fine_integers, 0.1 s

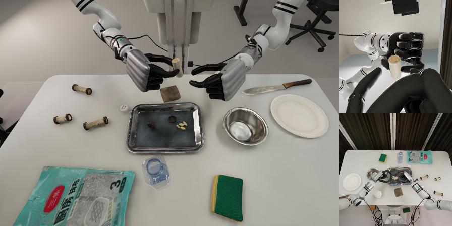R 405 0 203, -19 96 22, 97 15 17, 19, tips -32 95 115, -51 112 136, -39 71 78, -49 76 61, -64 78 50. L 416 46 179, -18 -97 15, 97 -16 17, 40, tips 22 91 125, 42 127 144, 33 73 79, 47 77 69, 61 81 58. Camera 719 7 469, -53 -6 -84, -5 100 -4
40525,-4,20282,-8333,-12128,-12863,1918,-3189,9517,11504,-5070,11210,13616,-3852,7064,7761,-4903,7554,6105,-6391,7826,4984,41625,4583,17929,12785,8839,-12871,3964,2204,9123,12541,4204,12671,14366,3255,7331,7921,4707,7711,6909,6103,8126,5844

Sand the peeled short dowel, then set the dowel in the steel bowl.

40530,-23,20253,-8336,-12146,-12839,0,-3200,9502,11536,-5079,11265,13634,-3852,7064,7760,-4902,7554,6104,-6390,7827,4983,41555,3966,18063,12808,8686,-12881,4695,2172,9177,12467,4204,12609,14356,3255,7331,7921,4705,7712,6905,6102,8127,5844
